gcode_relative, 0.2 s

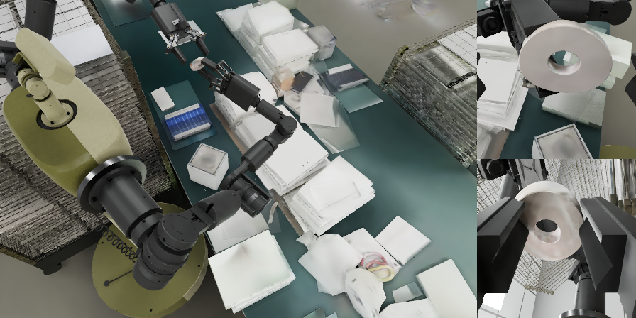R 456 36 519, -25 93 27, -26 20 -94, 30. L 451 69 536, -9 -91 -41, -99 3 15, 77. Camera -12 -624 1235, 36 38 -85, 73 -69 0

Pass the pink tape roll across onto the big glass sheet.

T1 G91 G1 X0.0 Y0.0 Z0.0 A0.0 B0.0 C0.0 S24.8
T2 G91 G1 X-3.7 Y-5.8 Z-1.7 A0.0 B2.1 C-0.4 S77.6
